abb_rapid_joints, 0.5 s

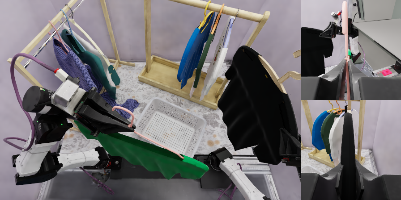R joints 21 21 103 -68 18 -3, 1 -360 500, 97 6 25, 6 -100 -1, 16. L joints -58 54 98 -16 48 -22, -30 87 607, -32 -89 31, -94 34 -1, 5. Camera -177 31 961, 52 2 -85, 2 -100 -1
T_ROB_R: MoveAbsJ [21.5,21.0,103.4,-67.5,17.8,-3.2], vmax, fine, tool0;
T_ROB_R: g_MoveTo 16.2;
T_ROB_L: MoveAbsJ [-58.4,54.4,98.2,-15.6,48.3,-22.1], vmax, fine, tool0;
T_ROB_L: g_MoveTo 4.6;

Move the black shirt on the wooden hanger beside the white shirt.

T_ROB_R: MoveAbsJ [25.6,24.5,87.6,-48.7,28.8,-4.8], vmax, fine, tool0;
T_ROB_R: g_MoveTo 0.0;
T_ROB_L: g_MoveTo 0.0;
